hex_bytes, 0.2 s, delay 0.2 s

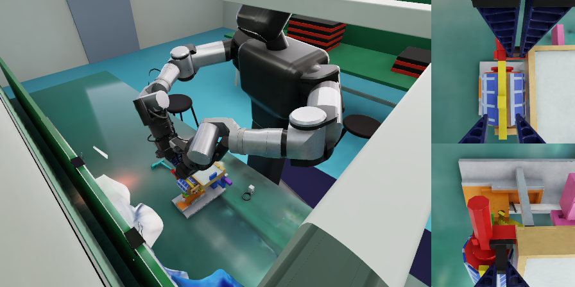R -143 693 644, 28 91 -30, 73 0 68, 10. L -106 657 579, -31 88 37, 73 -3 68, 27. Camera 871, 0 65 76, 100 0 0

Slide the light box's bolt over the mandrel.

8047E97FC800800800FFF800800800800800800BF8
